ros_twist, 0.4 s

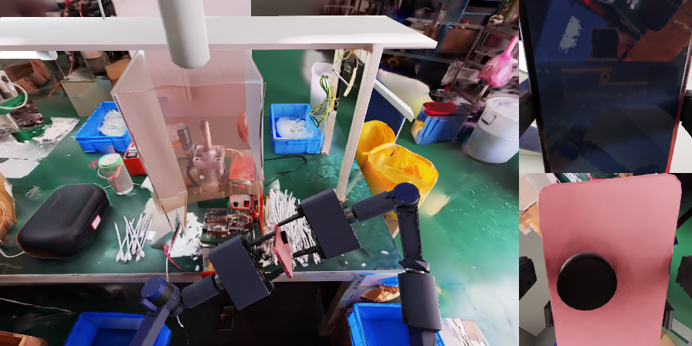R 432 -84 255, -8 88 -47, -55 -43 -71, 81. L 393 -52 265, 26 -89 37, 55 46 70, 79. Base. Camera 86 0 793, 74 -2 -67, -2 -100 0

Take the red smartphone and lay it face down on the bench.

right_twist: {linear: {x: 0.000, y: 0.015, z: -0.009}, angular: {x: 0.00, y: 0.00, z: 0.00}}
right_gripper: {position: 0.082}
left_twist: {linear: {x: 0.000, y: 0.000, z: 0.000}, angular: {x: 0.00, y: 0.00, z: 0.00}}
left_gripper: {position: 0.037}
cmd_vel: {linear: {x: 0.000, y: 0.000}, angular: {z: 0.000}}
